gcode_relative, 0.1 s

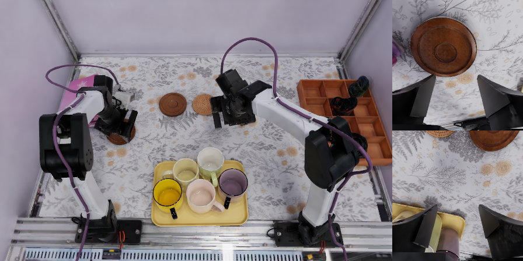R 337 -74 112, 40 14 -90, 24 -97 -4, 78. L 330 319 42, 19 -12 -97, -32 -94 5, 78. Camera -187 14 954, 51 3 -86, 2 -100 -2

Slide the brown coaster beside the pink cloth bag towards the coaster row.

T1 G91 G1 X-7.7 Y4.6 Z6.8 A0.6 B-1.6 C2.3 S78.1
T2 G91 G1 X0.0 Y0.0 Z0.0 A0.1 B-0.1 C0.1 S78.5
